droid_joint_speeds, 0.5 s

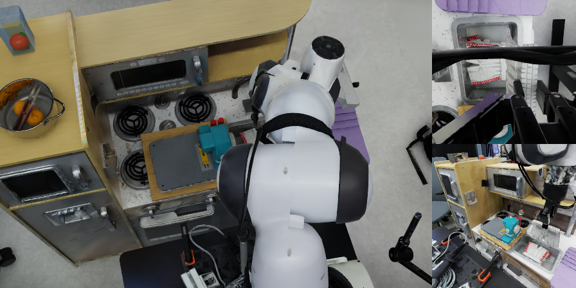R joints 2 26 -23 -119 19 143 -125, 552 -207 256, 2 1 -100, -100 -2 -2, 18. Camera -21 131 1462, 41 -8 -91, -19 -98 0

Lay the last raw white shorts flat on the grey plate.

[0.36, -0.17, 0.04, -0.03, -0.14, -0.09, 0.45, 1.00]
